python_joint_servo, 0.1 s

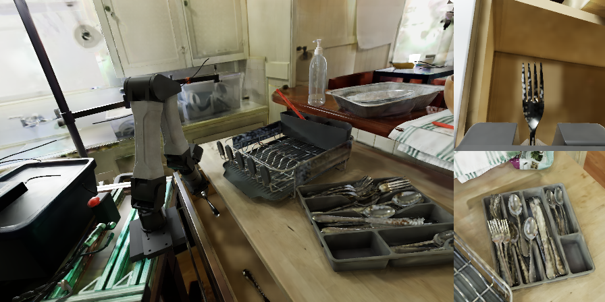R joints 48 111 22 30 -9 -47, 195 204 -105, 24 48 -84, 95 5 30, 7. Camera 51 -532 444, 30 85 -43, 92 -38 -11
arm.servo_j([0.833, 1.930, 0.379, 0.532, -0.150, -0.822])
arm.gripper.move(0.007)

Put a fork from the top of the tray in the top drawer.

arm.servo_j([0.812, 2.027, 0.393, 0.654, -0.119, -0.836])
arm.gripper.move(0.000)
